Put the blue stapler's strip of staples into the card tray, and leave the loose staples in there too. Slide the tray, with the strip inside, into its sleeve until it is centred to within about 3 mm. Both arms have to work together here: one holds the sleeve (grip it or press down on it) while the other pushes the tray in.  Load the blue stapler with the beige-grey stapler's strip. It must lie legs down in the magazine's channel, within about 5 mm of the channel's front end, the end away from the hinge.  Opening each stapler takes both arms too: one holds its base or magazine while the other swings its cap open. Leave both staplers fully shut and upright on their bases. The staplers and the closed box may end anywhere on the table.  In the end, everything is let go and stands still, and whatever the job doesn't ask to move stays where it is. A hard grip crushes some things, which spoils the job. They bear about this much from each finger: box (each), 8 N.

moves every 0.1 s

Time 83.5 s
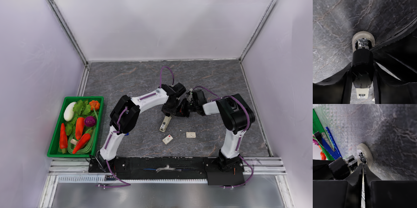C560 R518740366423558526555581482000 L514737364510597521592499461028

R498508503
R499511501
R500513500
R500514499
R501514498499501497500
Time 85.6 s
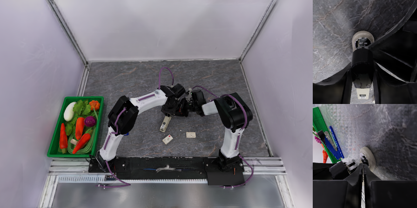C560 R517740367420554527552584485000 L514737364512596527592499461028

R504514497497502495500 L500479496518500491500
R505514497497502495500 L500475495521499490500
R503511498497502495517 L499471493524499489500
R503508499497502495517 L499469492525499488500
R503509499497502495515 L499470491525499488500
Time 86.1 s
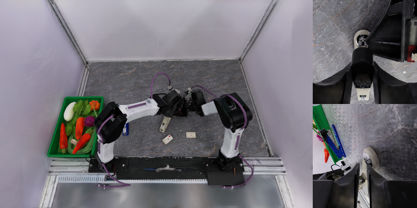C560 R515739367419552526550585487011 L513730363522585547592499460027

R506513499497503493506 L498471490525499488500
R507513500497503493505 L498472488519499491500
R507513500497503493505 L498474487512499493500
R508513501497504493505 L497475485506500496500
R508513501497504493505 L496476484502500497500
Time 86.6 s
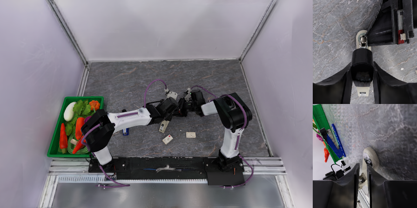C560 R515738366418552525550585487011 L511723359527573563592500461027

R508513501497504493505 L495475480
R508513501497503493505 L493475477500500498500
R508513501497503493505 L493478477499500498500
R508513501498503493505 L493481478
R508513501498504493505 L494485480498500499500
